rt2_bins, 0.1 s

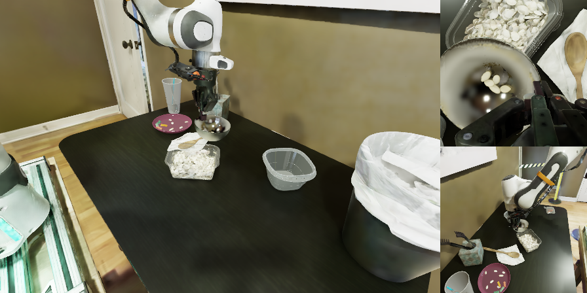R 552 57 175, -7 -6 -100, 10 99 -6, 3. Camera 137 -496 519, 56 61 -56, 76 -65 5

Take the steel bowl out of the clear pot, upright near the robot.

0 123 138 128 127 128 124 255
